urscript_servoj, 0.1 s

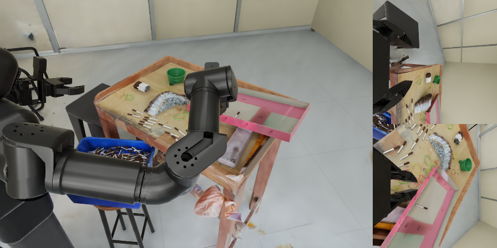R joints -73 -63 53 -93 -63 70 18, 593 -351 87, 55 26 -79, 50 -86 6, 22. L joints 3 7 10 -156 15 77 -4, 473 226 99, 94 -16 -31, -16 -99 3, 94. Camera -141 -671 695, 66 39 -64, 51 -86 0
servoj([-1.2694, -1.0943, 0.9220, -1.6172, -1.0973, 1.2150, 0.3183]) # right
rq_move(195) # right
servoj([0.0462, 0.1256, 0.1708, -2.7253, 0.2686, 1.3507, -0.0779]) # left
rq_move(0) # left

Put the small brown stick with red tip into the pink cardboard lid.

servoj([-1.2468, -1.1574, 0.9688, -1.7126, -1.0526, 1.1509, 0.4325]) # right
rq_move(194) # right
